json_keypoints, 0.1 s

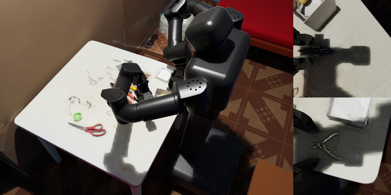R 177 -111 12, 0 0 -100, -98 -22 0, 65. L 295 107 16, -9 6 -99, 62 78 -1, 16. Camera -81 794 1232, 27 -51 -82, -89 -46 0
{"right": {"points": [176.4, -110.9, 131.8, 218.1, -101.5, 11.9, 135.0, -119.8, 11.7]}, "left": {"points": [305.3, 100.0, 135.6, 306.3, 120.8, 16.1, 283.9, 92.7, 16.4]}}

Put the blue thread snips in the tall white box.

{"right": {"points": [176.0, -111.4, 131.1, 209.6, -103.4, 11.2, 143.1, -118.2, 11.0]}, "left": {"points": [300.8, 95.1, 162.5, 300.6, 112.2, 42.9, 283.4, 90.6, 43.0]}}
